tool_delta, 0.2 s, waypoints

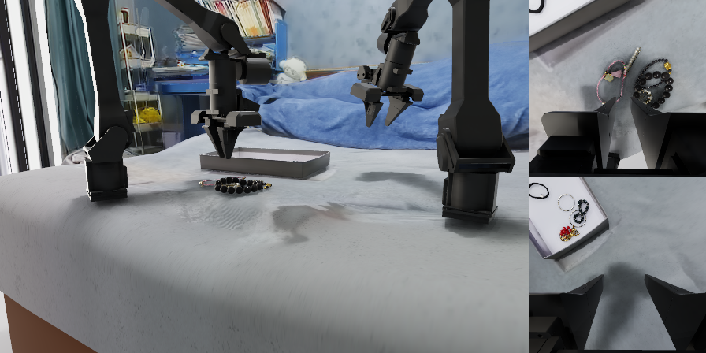R 279 45 929, -17 94 29, 87 0 50, 59. L -88 102 809, -1 100 0, 64 1 -77, 20. Camera 172, 0 19 98, 100 1 0

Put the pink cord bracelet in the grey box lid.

R500500500500500500501 L503501527500500501501
